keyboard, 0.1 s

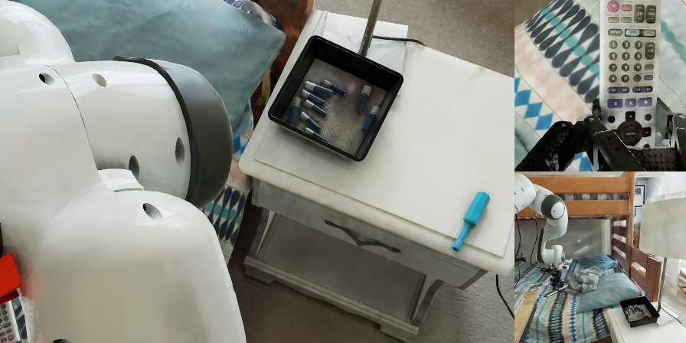R -388 938 234, 15 98 -16, -92 8 -38, 52. Camera 1123, 0 91 41, 100 0 0

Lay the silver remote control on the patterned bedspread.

> f10 x40
